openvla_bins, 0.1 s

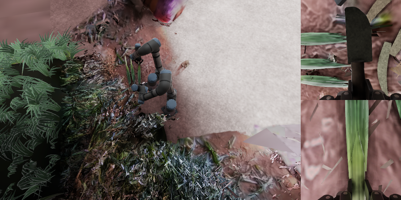R -168 -528 2348, 1 68 73, -100 3 -1, 23. L -215 -182 2103, -11 -13 99, -3 99 13, 22. Camera 1993, 0 -39 -92

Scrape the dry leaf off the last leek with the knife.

128 128 128 128 128 128 15 128 128 128 128 128 128 0
